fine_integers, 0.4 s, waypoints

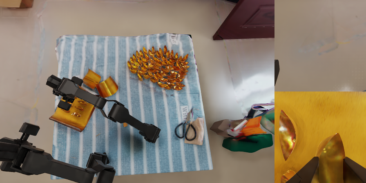R 404 162 99, 20 21 -96, 68 -73 -2, 19. L 233 398 301, 55 53 -64, 69 -72 -1, 86. Camera 13 -69 1062, 24 -12 -96, -44 -90 0
40409,16239,9895,-27830,-10889,-4050,1879,23336,39769,30104,-24038,-9617,-11148,8600

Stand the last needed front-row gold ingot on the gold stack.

40939,17762,8095,-27796,-10905,-4083,1917,23330,39780,30103,-24031,-9650,-11131,8600
